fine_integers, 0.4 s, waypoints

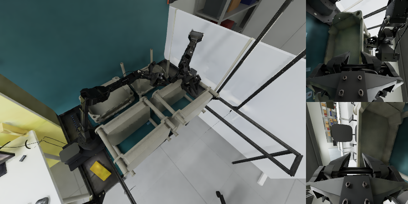R -272 -214 295, -86 28 -44, 46 1 -89, 41. L -74 -164 258, -63 -68 -38, -48 -4 88, 41. Camera -451 275 867, 43 -36 -83, -63 -77 0
-27183,-21425,29528,-15937,-13593,6895,4070,-7384,-16427,25827,16916,-10074,-2794,4092

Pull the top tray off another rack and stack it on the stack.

-27515,-21368,28688,-16048,-13733,6994,4160,-8411,-16419,27959,16445,-10186,-2555,4124
